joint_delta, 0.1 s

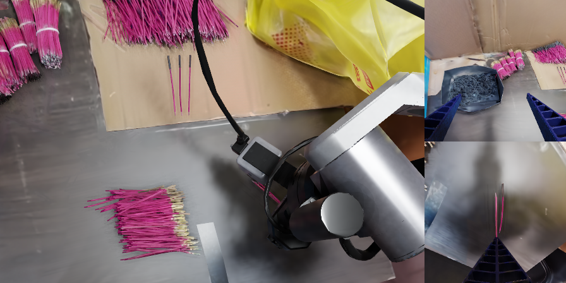R joints -76 -37 96 -120 -61 73 -12, 188 -75 45, 0 0 -100, 49 -87 0, 0. L joints 24 36 28 -142 55 58 97, 352 328 237, 81 -20 -56, -26 -97 -3, 103. Camera 226 141 715, 13 -21 -97, -37 -92 15

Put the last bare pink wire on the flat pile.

R498504499503499502499499
